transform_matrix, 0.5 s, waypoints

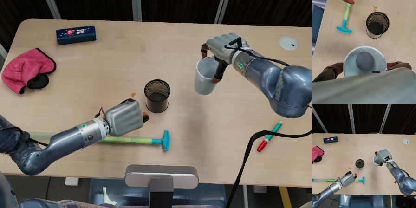R 442 -120 251, -10 33 -94, 96 27 -1, 76, tips -7 83 132, -13 145 144, -20 84 86, -32 86 70, -46 89 58. L 329 121 131, 39 14 -91, 33 -94 0, 95, tips 4 71 136, 15 152 141, 21 81 89, 33 83 69, 50 84 62. Camera 0 9 853, 47 3 -88, 7 -100 0
right matrix: -0.247 0.964 -0.099 0.442 0.907 0.266 0.327 -0.120 0.341 -0.010 -0.940 0.251; gripper: 0.076; thumb: -0.007 0.083 0.132; index: -0.013 0.145 0.144; middle: -0.020 0.084 0.086; ring: -0.032 0.086 0.070; little: -0.046 0.089 0.058
left matrix: 0.857 0.334 0.393 0.329 0.305 -0.942 0.137 0.121 0.416 0.002 -0.909 0.131; gripper: 0.095; thumb: 0.004 0.071 0.136; index: 0.015 0.152 0.141; middle: 0.021 0.081 0.089; ring: 0.033 0.083 0.069; little: 0.050 0.084 0.062

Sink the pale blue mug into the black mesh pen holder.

right matrix: -0.232 0.969 -0.083 0.460 0.909 0.246 0.336 -0.009 0.346 0.003 -0.938 0.241; gripper: 0.029; index: -0.012 0.146 0.144
left matrix: 0.856 0.334 0.396 0.329 0.304 -0.943 0.137 0.121 0.419 0.003 -0.908 0.130; gripper: 0.101; thumb: 0.004 0.072 0.136; index: 0.015 0.151 0.141
